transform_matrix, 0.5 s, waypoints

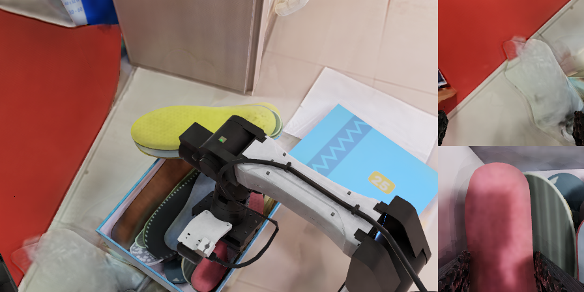R 201 -65 162, -34 33 -88, 86 49 -15, 49. L 280 282 300, 47 2 -88, 4 -100 0, 94. Camera 29 26 918, 42 -21 -88, -44 -90 1
right matrix: -0.382 0.861 -0.337 0.201 0.811 0.487 0.325 -0.065 0.444 -0.149 -0.883 0.162; gripper: 0.049
left matrix: 0.882 0.036 0.471 0.280 0.033 -0.999 0.015 0.282 0.471 0.002 -0.882 0.300; gripper: 0.094

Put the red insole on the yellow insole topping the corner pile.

right matrix: -0.416 0.885 -0.209 0.206 0.791 0.466 0.396 -0.063 0.448 -0.001 -0.894 0.196; gripper: 0.046
